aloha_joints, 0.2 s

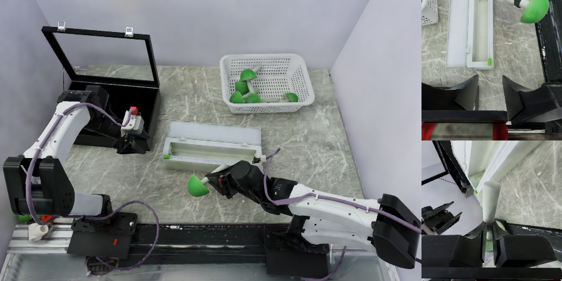R joints 65 58 25 -5 14 109, 142 -20 130, 54 59 -60, -51 -34 -79, 9. L joints 3 76 59 -75 57 97, 213 193 181, 3 -84 -55, -100 1 -7, 49. Camera -191 -28 939, 50 2 -87, 8 -100 2
[0.056, 1.320, 1.037, -1.316, 0.993, 1.688, 0.55, 1.136, 1.012, 0.431, -0.094, 0.246, 1.907, 0.11]

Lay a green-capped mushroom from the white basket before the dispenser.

[0.056, 1.320, 1.037, -1.316, 0.993, 1.688, 0.55, 1.208, 1.030, 0.348, 0.043, 0.340, 2.002, 0.03]
